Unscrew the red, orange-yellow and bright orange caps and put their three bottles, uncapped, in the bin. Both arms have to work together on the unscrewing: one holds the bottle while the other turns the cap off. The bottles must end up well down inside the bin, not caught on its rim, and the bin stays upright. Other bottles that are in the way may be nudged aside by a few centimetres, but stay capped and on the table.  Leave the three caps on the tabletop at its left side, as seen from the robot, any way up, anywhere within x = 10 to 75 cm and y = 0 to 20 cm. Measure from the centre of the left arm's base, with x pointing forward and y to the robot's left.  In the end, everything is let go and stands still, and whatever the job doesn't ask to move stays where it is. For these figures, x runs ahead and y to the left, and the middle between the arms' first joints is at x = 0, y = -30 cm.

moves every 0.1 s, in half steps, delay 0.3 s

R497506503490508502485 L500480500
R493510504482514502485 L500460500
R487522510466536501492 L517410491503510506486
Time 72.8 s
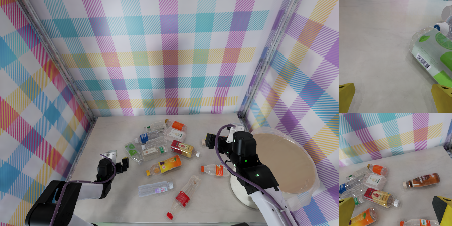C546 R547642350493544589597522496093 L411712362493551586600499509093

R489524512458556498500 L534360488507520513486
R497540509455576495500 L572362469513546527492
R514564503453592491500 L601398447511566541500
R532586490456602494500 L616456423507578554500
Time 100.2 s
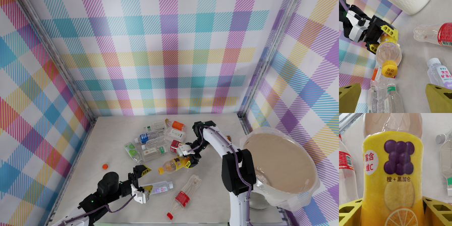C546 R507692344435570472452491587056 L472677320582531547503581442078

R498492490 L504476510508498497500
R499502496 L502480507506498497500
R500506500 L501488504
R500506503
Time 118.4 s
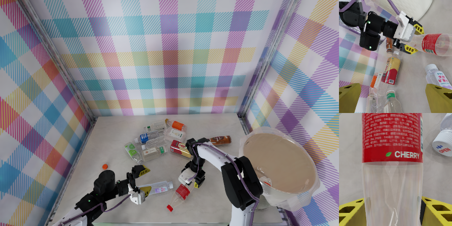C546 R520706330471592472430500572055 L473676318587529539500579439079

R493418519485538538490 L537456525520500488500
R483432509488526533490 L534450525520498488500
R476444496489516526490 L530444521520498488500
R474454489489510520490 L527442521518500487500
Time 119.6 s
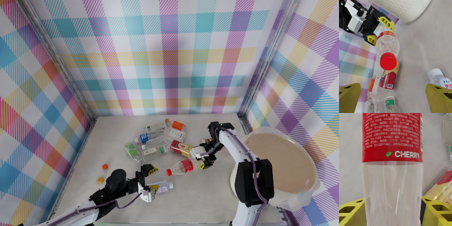C546 R526690343443581485460488591055 L480678321587529540500582442079

R497492497
R500494500
R500494500
R501496501
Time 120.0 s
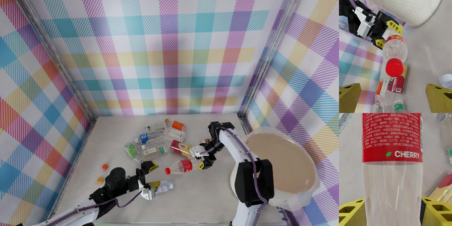C546 R525688341440578483463491592055 L481674322588524541503584446079

R501496501
R501496501
R501496501
hold
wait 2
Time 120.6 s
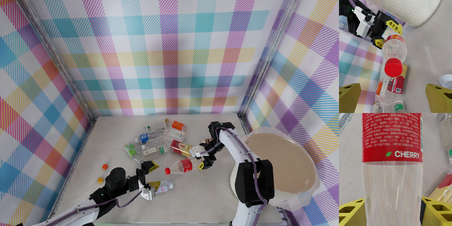C546 R525687341440578484463491592055 L481674322588524541503584446079

R501504501
hold
L530508515
L559512531501502501500
L567512537
L556500537507496498500
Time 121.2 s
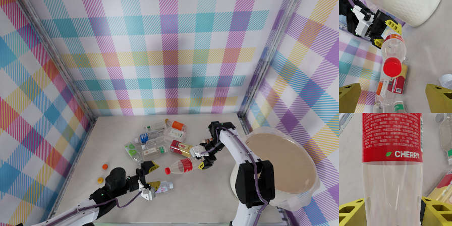C546 R525687341440578484463490592055 L482674322588524540502584446079

L529484528510494493500
L512478520510494493500
L500482514507494496500
L497488511504494496500
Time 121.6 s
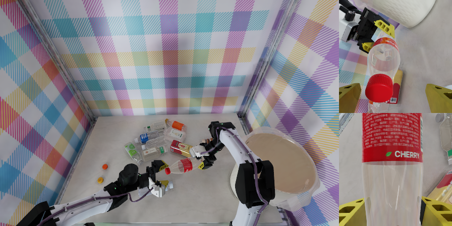C546 R525687341440578484463490592055 L492679326589528537497583444079

L497490511503494497500
L497492511503494497500
L497494509
L497496506
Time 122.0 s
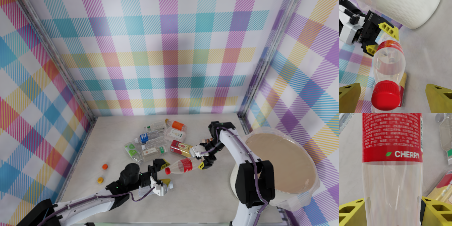C546 R525687341440578484463490592055 L493677327589525538499584446079

L499498504500498500460
L499500501500498500460
L499500501500500500460
L500500500500500500460
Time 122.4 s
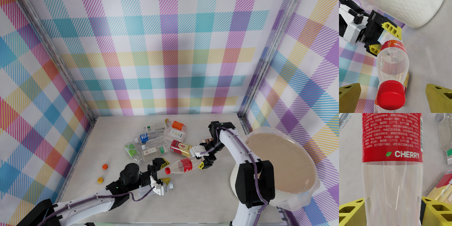C546 R525687341440578485463490592055 L493676328589524540500585447060

L500500500499500499470
L500500500500500500472
L500500500500500500472
L500500500500500500472
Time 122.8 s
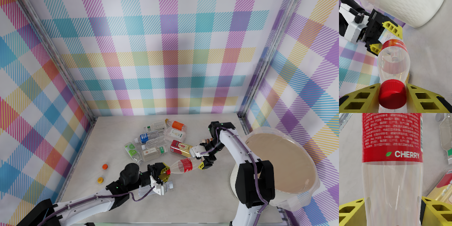C546 R525687341440579484463490592055 L493677328588524540501585447028

L500500500469492486490
L500500500437484473490
L500500500399476455490
L500498500373468444490
L500498500356464436490
L500498500349462432490
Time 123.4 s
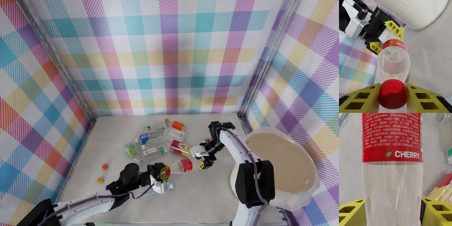C546 R525687341440579484463490592055 L493677328588524540508576436028

L499498501345460431490
L497498500345460431490
L496498499347462431490
L493498496349462432490
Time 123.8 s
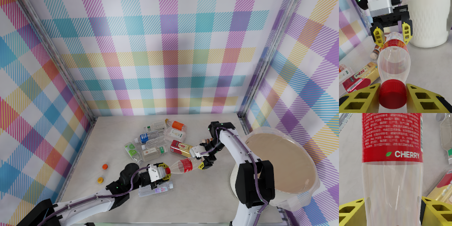C546 R525687341440579484462490592055 L493677328588524540540506408028

L487496493365466439490
R496498499 L480492489379470444490
R493496499 L473488485409478456490
R493498499 L466488481432484467490
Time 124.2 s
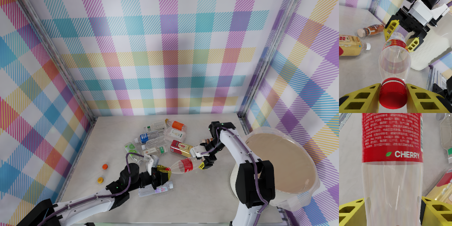C546 R526688341441579485462490592055 L492678329588525540547441434028

L466494478459492480490
R503502500 L469498481476496491490
R506502500 L477506483486500497490
R507504501 L483510483492504500490
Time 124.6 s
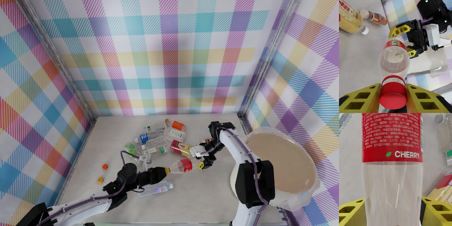C546 R524687341439578484462489592055 L489675328588523541536410474028

R509504503 L488512483494504500490
R504500501 L488514483496504501490
L490516485496504501490
L490516485496504501490
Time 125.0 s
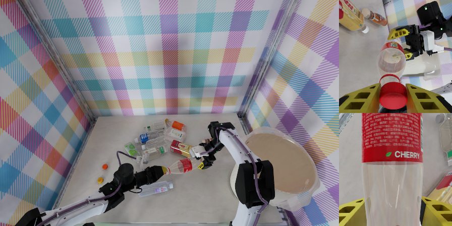C546 R525687341441579484462489592055 L488674328588523541534408478028

L490514487
L494512492
R497496500 L497508494
L499506499
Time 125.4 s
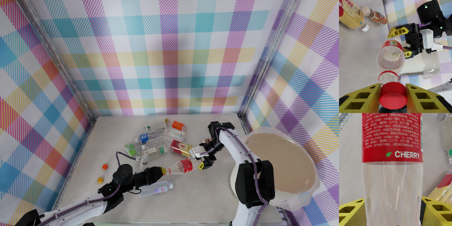C546 R525688341441579484461490592055 L487675326589523540533408479028

L499504499
hold
hold
R504476499506502497490 L483500495500498503490
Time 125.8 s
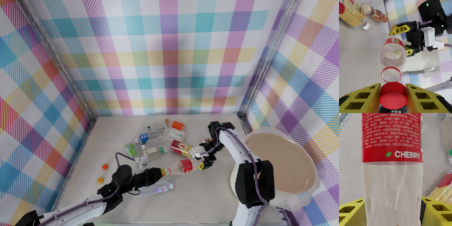C546 R525688341441579484462490592055 L486675326589523539533408479028

R513456498511506491490 L467496488500494503490
R532406492528516480490 L435496481502488513490
R551364488543524470490 L412498476503484523490
R568338482553534462490 L399516483505482538490
R577336480556540462490 L398538488502480552490
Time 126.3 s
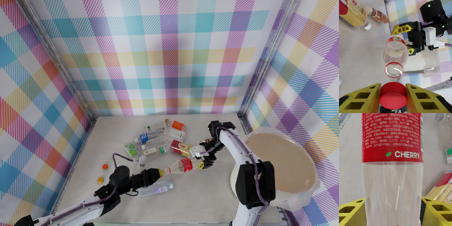C546 R525685341442580487463488592055 L483674324588523541534408480028

R587354479553546462490 L395562493497480567490
R596370484549550464490 L390560496496480574490
R609376485550554465490 L375542497499482576490
R620372488555558467490 L365534490497484581490
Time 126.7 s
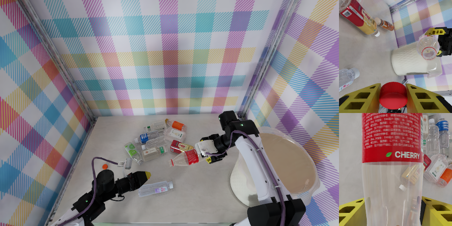C546 R534654338455585525475461588055 L466674320580535550549415481028

R634376482555560464490 L354536484489486584490
R641378478553560462490 L347540477480488589490
R657396473544558457490 L340542473470490588490
R668414467534558450490 L340544467462494586490
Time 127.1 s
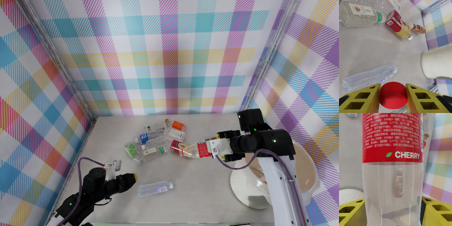C546 R546636333473581552487444582055 L450677321561555557573432488028

R678440463517554442490 L340548465449496579490
R680456457505550438490 L344548460442500572490
R683478457488548438490 L354554459436506558490
R685492459475548440490 L362562459433510546490
